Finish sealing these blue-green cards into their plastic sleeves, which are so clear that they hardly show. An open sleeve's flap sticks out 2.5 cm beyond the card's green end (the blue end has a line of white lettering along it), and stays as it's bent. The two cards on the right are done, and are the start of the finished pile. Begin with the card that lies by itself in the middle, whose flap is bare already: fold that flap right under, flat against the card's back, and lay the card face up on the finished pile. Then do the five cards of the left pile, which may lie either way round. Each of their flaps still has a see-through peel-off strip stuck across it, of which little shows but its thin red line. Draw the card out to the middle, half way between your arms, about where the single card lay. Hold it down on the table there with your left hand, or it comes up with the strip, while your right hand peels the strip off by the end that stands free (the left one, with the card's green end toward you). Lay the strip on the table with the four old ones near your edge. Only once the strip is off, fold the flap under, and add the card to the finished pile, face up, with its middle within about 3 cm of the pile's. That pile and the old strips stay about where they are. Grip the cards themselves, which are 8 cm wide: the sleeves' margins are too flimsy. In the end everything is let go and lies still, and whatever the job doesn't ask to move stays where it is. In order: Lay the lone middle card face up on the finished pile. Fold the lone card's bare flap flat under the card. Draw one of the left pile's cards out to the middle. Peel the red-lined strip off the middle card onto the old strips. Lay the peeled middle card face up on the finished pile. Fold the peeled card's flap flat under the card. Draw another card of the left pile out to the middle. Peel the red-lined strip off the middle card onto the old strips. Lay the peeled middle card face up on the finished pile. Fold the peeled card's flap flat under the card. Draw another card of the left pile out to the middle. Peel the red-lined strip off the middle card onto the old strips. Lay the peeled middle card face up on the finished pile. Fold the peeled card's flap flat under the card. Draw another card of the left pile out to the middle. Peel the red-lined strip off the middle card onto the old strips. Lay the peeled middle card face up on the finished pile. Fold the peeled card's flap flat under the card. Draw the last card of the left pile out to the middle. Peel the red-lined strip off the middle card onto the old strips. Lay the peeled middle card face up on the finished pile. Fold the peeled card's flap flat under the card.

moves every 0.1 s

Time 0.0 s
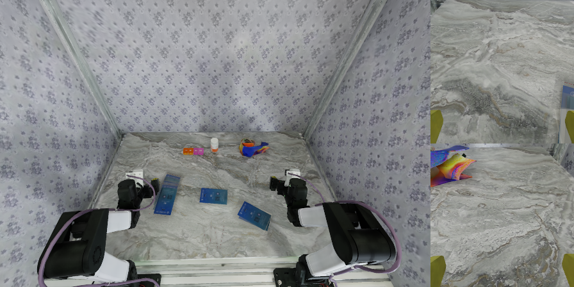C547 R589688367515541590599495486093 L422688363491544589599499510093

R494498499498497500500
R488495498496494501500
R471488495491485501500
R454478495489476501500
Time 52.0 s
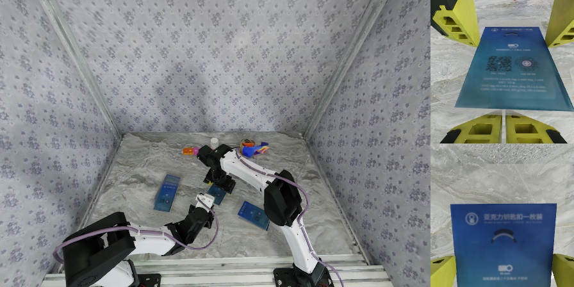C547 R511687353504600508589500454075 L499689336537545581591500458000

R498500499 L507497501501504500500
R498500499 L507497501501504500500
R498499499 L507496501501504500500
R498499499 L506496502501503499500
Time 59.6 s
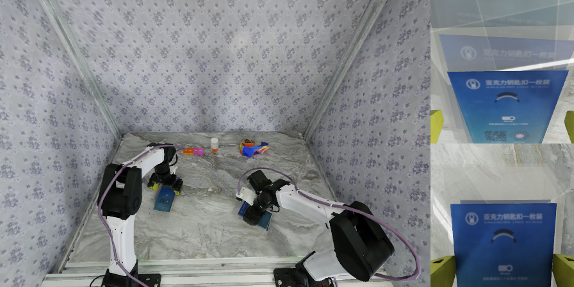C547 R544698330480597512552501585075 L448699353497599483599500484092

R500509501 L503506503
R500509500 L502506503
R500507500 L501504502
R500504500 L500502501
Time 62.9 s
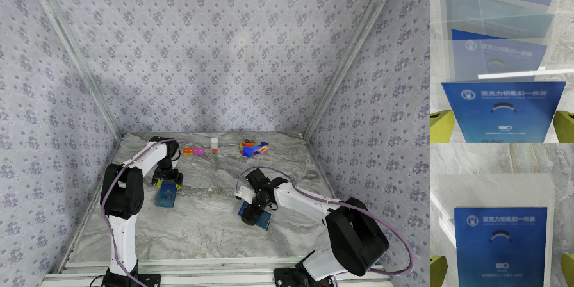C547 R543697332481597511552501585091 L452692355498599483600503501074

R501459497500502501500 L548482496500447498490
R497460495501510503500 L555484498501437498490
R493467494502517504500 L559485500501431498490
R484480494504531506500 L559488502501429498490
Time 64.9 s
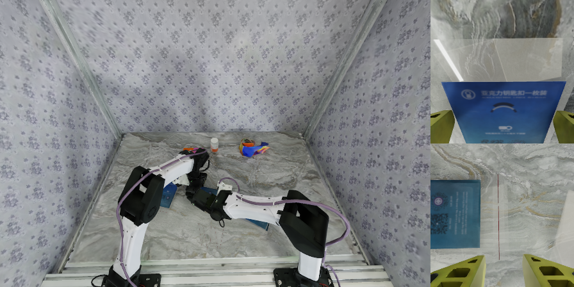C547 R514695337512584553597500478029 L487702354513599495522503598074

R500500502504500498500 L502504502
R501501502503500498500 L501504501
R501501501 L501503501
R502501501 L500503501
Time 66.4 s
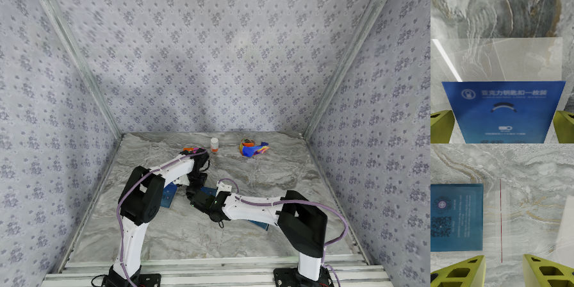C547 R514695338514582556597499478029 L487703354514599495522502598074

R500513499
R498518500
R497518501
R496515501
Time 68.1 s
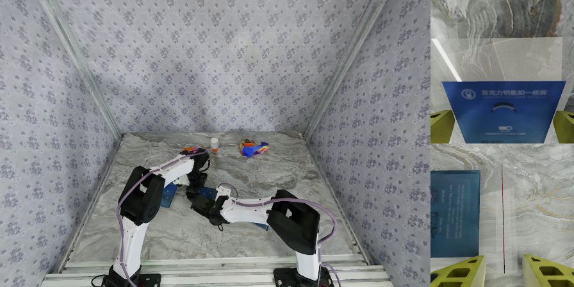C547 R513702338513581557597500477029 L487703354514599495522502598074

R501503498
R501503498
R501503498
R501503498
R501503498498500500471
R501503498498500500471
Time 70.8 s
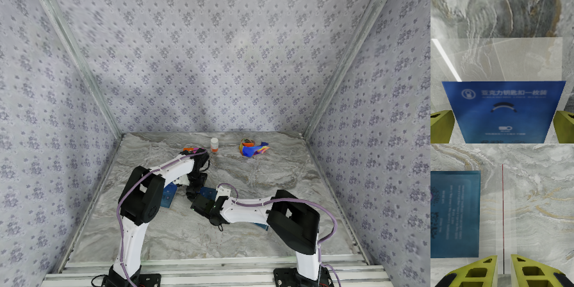C547 R513702338513581558598500478009 L487703354514599495522502598074

R504470516503500500492
R504458523506500499491
R506447532508500499491
R507436540511501500491
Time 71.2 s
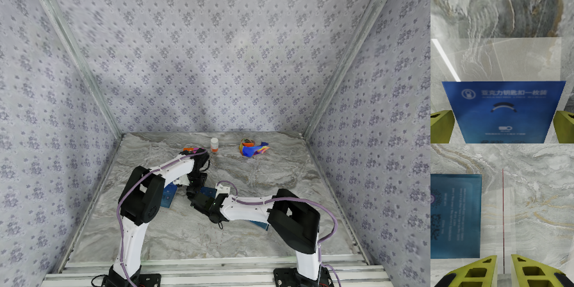C547 R514700340515581557598496480010 L488703354514599495520502598074

R506431541513501501491 L499502499
R504428537514500502491 L499502499
R495432513510496502491 L499502499
R486437495506492502491 L499502499
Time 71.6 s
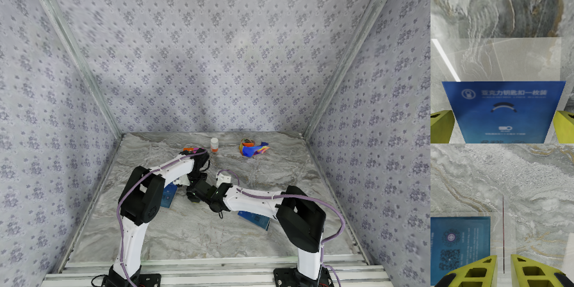C547 R514690347514579560598498480010 L488703354514599495520502598074

R476448471499488502491
R465456451494484503491 L499502499
R458463437489482504491 L499502499
R457467431486482505491 L499502499
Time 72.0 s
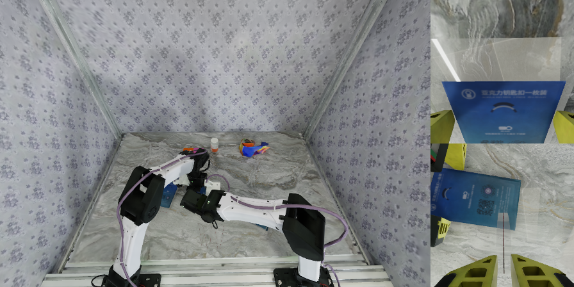C547 R504686334506582557600495496010 L488703354514599495520502598074

R459469434485484504491 L499500499
R463474436484485503491 L499498499
R471484448486488500491 L499496499
R480494458488491498491 L500495500
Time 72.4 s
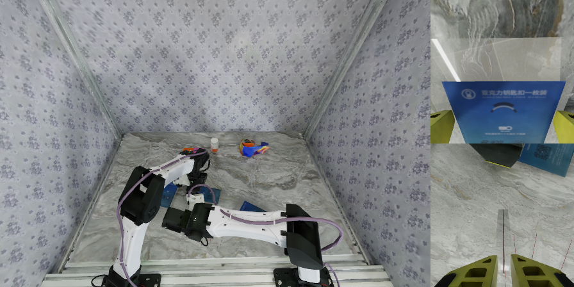C547 R488682312493590542599500517010 L488703354514599495520502598074

R491503473492495498491 L500495500
R497506484495498500491 L500495500
R500512486 L500495500500502500514
R502521484 L500495500500502500505
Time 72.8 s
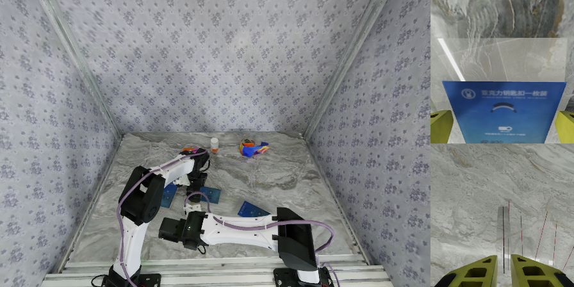C547 R488687306496593537598496520010 L488703354514599495520502598077

R499525481500501504491 L500494500500502500516
R494523479501501507491 L499494500500501500510
R490516485501501508491 L499494499500501500508
R488510491502502508491 L499494499
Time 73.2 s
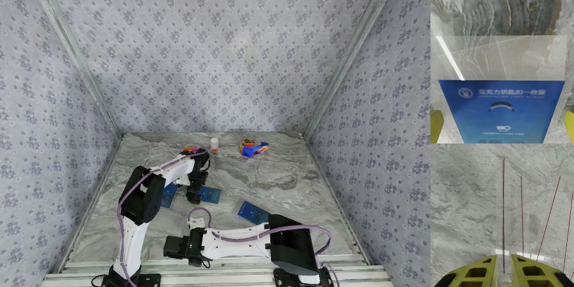C547 R492700298499593536598493521010 L488703355515599495520502598092

R486501498502502508491 L499494499
R487495502502502508491 L499494499
R489491503502501507491 L499495499
R490489503502501506491 L499495500
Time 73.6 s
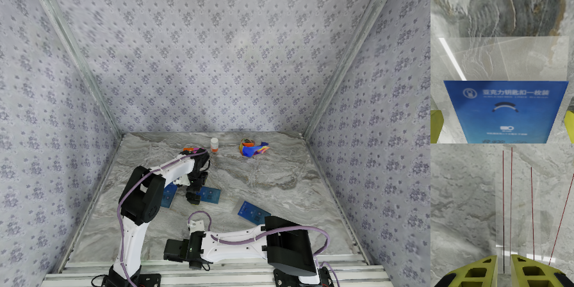C547 R491702297497593536598496520010 L488703354514599494521503598092

R491489503501501505491 L500495501
R491489503501501505491 L500495502
R492489503501501505491 L500495502
R492489503501500504491 L500496502
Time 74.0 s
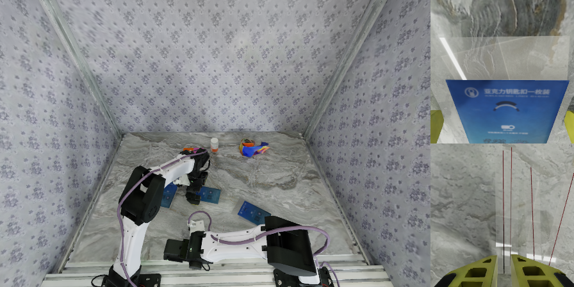C547 R491702297497593536598496520010 L488703354514599494521503598092

R492489503501500504491 L500496502
R493489503501500504491 L500497502
R493490502501500504491 L500497502
R495491502501500503491 L501497502
R497492502 L500497502
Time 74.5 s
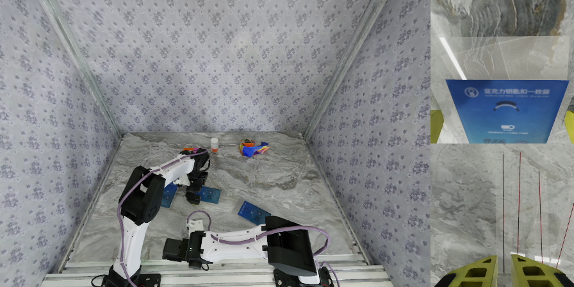C547 R489701298494593536598499520010 L488703354514599494521503598092

R499493502 L501497502
R501495501 L501497502
R502498501 L501497501
R503501500 L501497501
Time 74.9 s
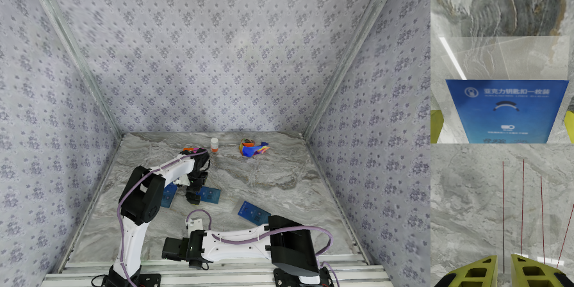C547 R488699298492593536598501520010 L488703354514599494521503598092

R503502501 L501497502
R503502500 L501497501
R503502501 L500497501
R503502500 L500498501
R503502501
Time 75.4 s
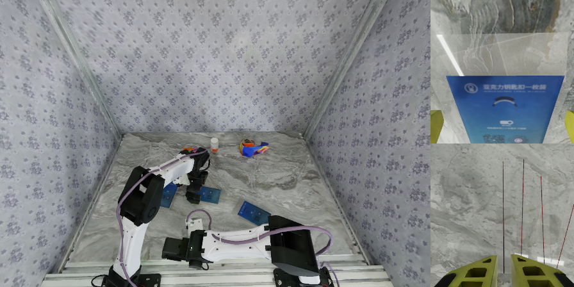C547 R488699298492593536598501520010 L488701354514599495521502598092

R503502500
R503501500
R503502500
R503502500
R503502500
R502502499
R502502499
R502502500
R502502500
R502501500
R501501499
R501501500
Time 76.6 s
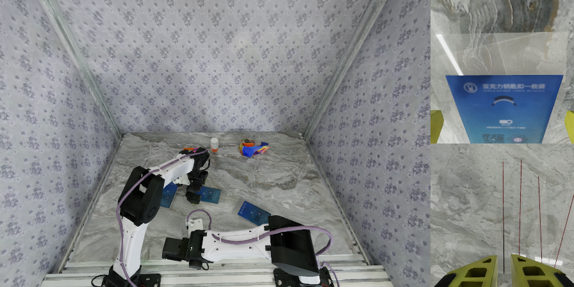C547 R488699298492593537598500520010 L488701354515599495521502598092

hold
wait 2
R500501500500500500515 L501496501
R500501500500500500515 L502492503
R500499500500500500512 L503477504
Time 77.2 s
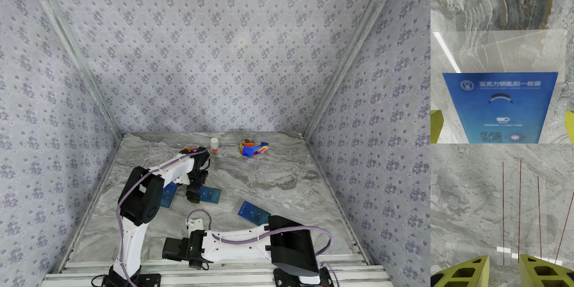C547 R488699298493593537598500520023 L488700355515599496521500598092

R500496500 L502464504499501501500
R500486500 L496453499499506505500
R500476500 L489448493498512510500
R498466500 L478455488500524517500
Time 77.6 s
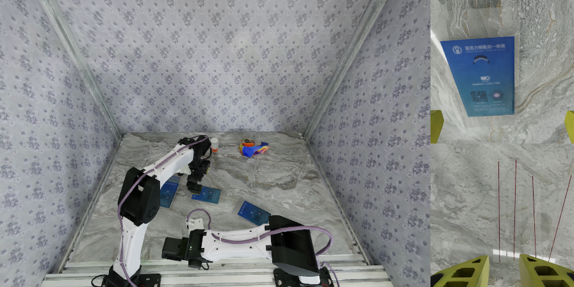C547 R489697298495593536598498520023 L490685360515599501526495596092

R497460500 L470464485502534524500
R498465500501500502507 L462482482507545531500
R500472500500500502507 L457489484513553533500
R502482506500497501525 L455492488521558531500
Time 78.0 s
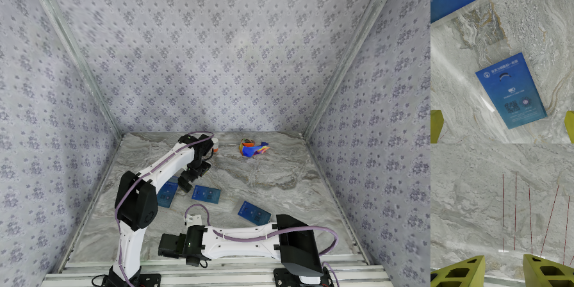C547 R488690298494593537598499520030 L483679356496600505558498582092

R502488512499493501521 L456491498527560527500
R500488529498482502538 L462490511535561521500
R500490545497473502527 L468489520539561516500
R498492563495460502528 L472488525542561510500
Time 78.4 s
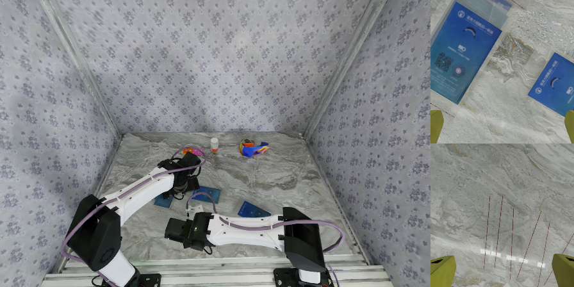C547 R492688309494594535594494532080 L466681346490593536596500527092

R493495571493449503515 L475485531545560504500
R488496575493440503509 L481482533543555499500
R483495576493435504500 L492478531539553496500
R475500571494435504500 L505475528533544495500
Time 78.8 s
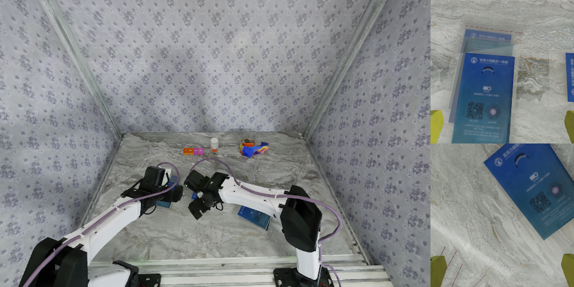C547 R495686337484596523572495570092 L452682349513578561598497483092

R479510561494437502500 L512476522527537495500
R487522538494447500500 L517478516520526496500
R491527521493457500500 L517481512515518497500
R492524504493470501500 L513484510511511498500
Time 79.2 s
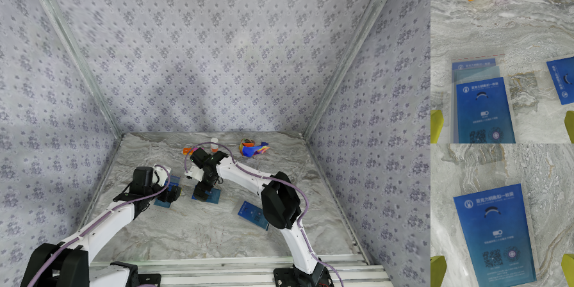C547 R493691355480597512535495593092 L454679352530568566592498461092

R490519498494480503500 L508488508509507498500
R489511493495488504500 L506490507507504498500
R489506495496492505500 L505491506507503498500
R489506496496495505500 L503492506505502498500
